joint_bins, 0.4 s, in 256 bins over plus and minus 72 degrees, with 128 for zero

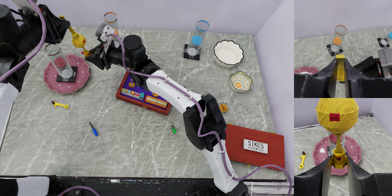R joints 40 136 111 21 -34 -3, 454 193 205, 28 96 -5, 96 -28 0, 25. L joints 0 85 85 -13 22 -9, 458 238 360, 91 -36 -20, -32 -92 23, 11. Camera 11 12 851, 40 -4 -92, 1 -100 5

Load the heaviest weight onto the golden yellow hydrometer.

128 128 128 128 128 128 133 128 128 128 128 128 128 0
